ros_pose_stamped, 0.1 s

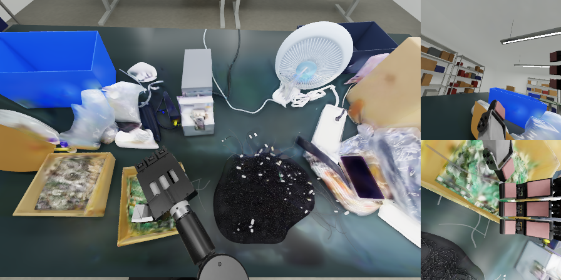R 390 66 54, 0 86 -51, 92 -20 -34, 10, tips -19 94 158, -31 97 128, -35 119 107, -36 141 85. L 353 487 260, 80 2 -60, -60 2 -80, 122, tips -34 -91 164, 69 -223 214, 66 -250 189, 61 -267 155. Camera 278 -90 586, 49 -2 -87, 0 -100 2
right_pose: {position: {x: 0.3897, y: 0.0662, z: 0.0542}, orientation: {x: -0.724, y: -0.478, z: -0.275, w: 0.414}}
right_gripper: {position: 0.0102}
right_thumb: {thumb_x: -0.0193, thumb_y: 0.0938, thumb_z: 0.1580}
right_index: {index_x: -0.0311, index_y: 0.0975, index_z: 0.1281}
right_middle: {middle_x: -0.0348, middle_y: 0.1192, middle_z: 0.1065}
right_ring: {ring_x: -0.0362, ring_y: 0.1411, ring_z: 0.0848}
left_pose: {position: {x: 0.3532, y: 0.4873, z: 0.2600}, orientation: {x: -0.628, y: 0.635, z: -0.306, w: 0.329}}
left_gripper: {position: 0.1220}
left_thumb: {thumb_x: -0.0344, thumb_y: -0.0910, thumb_z: 0.1639}
left_index: {index_x: 0.0694, index_y: -0.2231, index_z: 0.2142}
left_middle: {middle_x: 0.0657, middle_y: -0.2502, middle_z: 0.1886}
left_ring: {ring_x: 0.0609, ring_y: -0.2667, ring_z: 0.1551}

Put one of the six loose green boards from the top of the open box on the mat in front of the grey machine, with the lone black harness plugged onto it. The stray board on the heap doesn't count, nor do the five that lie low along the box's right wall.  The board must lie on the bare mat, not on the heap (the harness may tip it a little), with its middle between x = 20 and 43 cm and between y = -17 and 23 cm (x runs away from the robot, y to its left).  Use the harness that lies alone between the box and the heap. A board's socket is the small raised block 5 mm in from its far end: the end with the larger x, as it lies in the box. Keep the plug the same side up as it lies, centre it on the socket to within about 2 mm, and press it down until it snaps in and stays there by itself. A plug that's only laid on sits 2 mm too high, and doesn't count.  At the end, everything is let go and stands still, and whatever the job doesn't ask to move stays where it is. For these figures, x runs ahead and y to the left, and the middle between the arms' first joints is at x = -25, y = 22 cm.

right_pose: {position: {x: 0.3897, y: 0.0662, z: 0.0542}, orientation: {x: -0.724, y: -0.479, z: -0.275, w: 0.414}}
right_gripper: {position: 0.0091}
right_thumb: {thumb_x: -0.0197, thumb_y: 0.0939, thumb_z: 0.1580}
right_middle: {middle_x: -0.0343, middle_y: 0.1187, middle_z: 0.1061}
right_ring: {ring_x: -0.0361, ring_y: 0.1419, ring_z: 0.0854}
left_index: {index_x: 0.0686, index_y: -0.2229, index_z: 0.2141}
left_middle: {middle_x: 0.0656, middle_y: -0.2501, middle_z: 0.1886}
left_ring: {ring_x: 0.0607, ring_y: -0.2666, ring_z: 0.1551}
